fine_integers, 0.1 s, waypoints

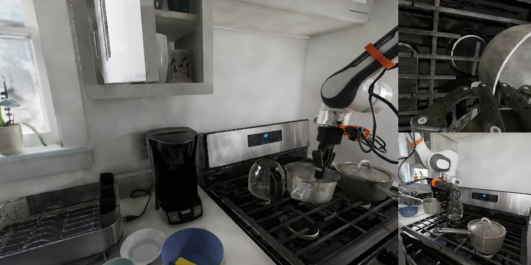R 393 -16 192, -2 22 -97, -11 97 23, 8. Camera 39 643 497, 86 -46 -23, -47 -88 -2
39340,-1620,19159,1731,-31054,-3542,751

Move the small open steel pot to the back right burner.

39098,-1835,20647,1837,-30994,-3475,38
